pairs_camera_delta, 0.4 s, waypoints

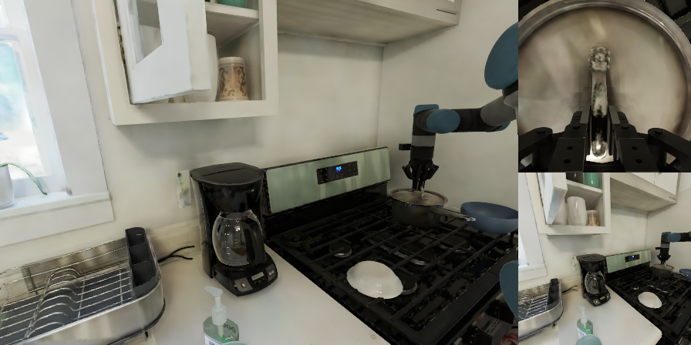R 619 50 978, 4 97 22, 100 -4 1, 11. Camera 485, -4 -97 -24

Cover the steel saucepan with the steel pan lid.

position x=+0 y=+1 z=+0 rotation rx=-0.1 ry=+0.0 rz=+0.0 grip=+31
